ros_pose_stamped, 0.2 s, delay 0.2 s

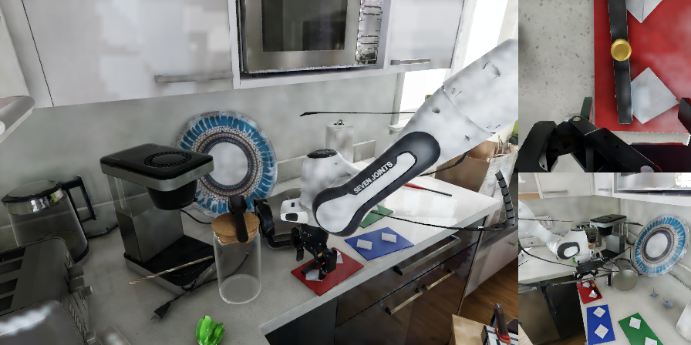R 507 -76 22, 5 -2 -100, -92 39 -6, 82. Camera 281 533 576, 49 -78 -38, -85 -52 -3
pose: {position: {x: 0.5067, y: -0.0759, z: 0.0221}, orientation: {x: -0.552, y: 0.834, z: -0.025, w: 0.015}}
gripper: {position: 0.0816}

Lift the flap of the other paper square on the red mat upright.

pose: {position: {x: 0.5033, y: -0.0796, z: 0.0131}, orientation: {x: -0.552, y: 0.834, z: -0.021, w: 0.010}}
gripper: {position: 0.0878}
